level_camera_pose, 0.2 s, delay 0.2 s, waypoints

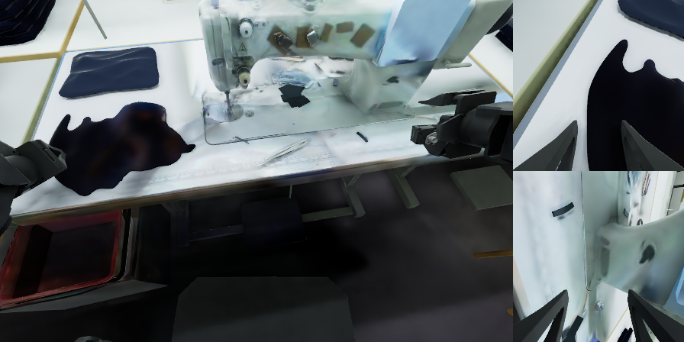R 331 337 315, -20 62 76, -11 -79 61, 59. L -431 403 259, -25 67 70, 85 -21 49, 44. Base. Camera 420, 0 87 50, 100 0 0
R583584329480562576489421561059 L392601315475567570585479549044 B500500500

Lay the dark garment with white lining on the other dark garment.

R583584329481561577490421561059 L392602315475567570584479550021
